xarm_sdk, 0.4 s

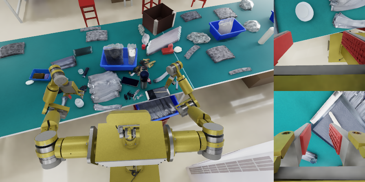R 579 -336 66, 11 6 -99, -81 58 -6, 32. L 413 418 220, 1 -1 -100, -1 -100 1, 81. Camera -147 -17 1235, 51 -3 -86, -5 -100 0
right.set_servo_cartesian([579.1, -336.3, 66.3, -176.5, 6.4, -124.9])
right.set_gripper_position(326)
left.set_servo_cartesian([412.6, 417.9, 219.9, 179.7, -0.6, -0.4])
left.set_gripper_position(829)

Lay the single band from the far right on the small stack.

right.set_servo_cartesian([604.5, -393.5, 72.3, -177.5, 8.5, -154.7])
right.set_gripper_position(421)
left.set_servo_cartesian([412.6, 417.9, 220.0, 179.7, -0.6, -0.5])
left.set_gripper_position(846)
